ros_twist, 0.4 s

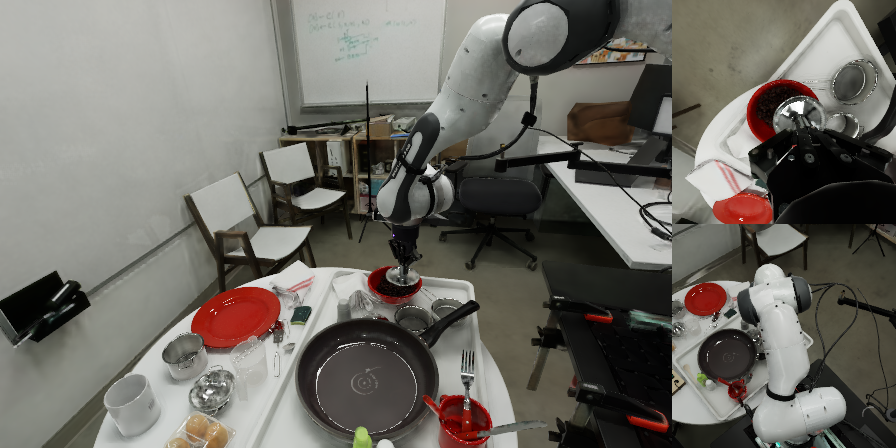R 511 -344 108, 1 3 -100, -71 70 1, 2. Camera 416 462 674, 30 -84 -45, -95 -30 -7

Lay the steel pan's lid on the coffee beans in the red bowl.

twist: {linear: {x: 0.026, y: -0.007, z: -0.009}, angular: {x: 0.00, y: -0.02, z: -0.01}}
gripper: {position: 0.000}
